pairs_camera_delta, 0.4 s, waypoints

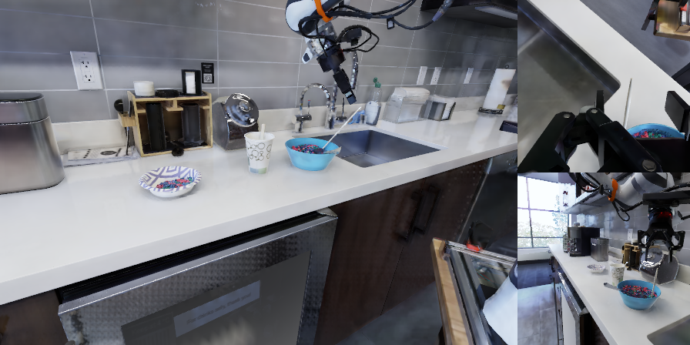R 292 -228 821, 52 83 19, -29 38 -88, 63. Camera 325, 4 -91 -40

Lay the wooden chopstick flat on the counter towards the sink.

position x=-9 y=+65 z=+28 rotation rx=-0.1 ry=-1.4 rz=-0.2 grip=-11
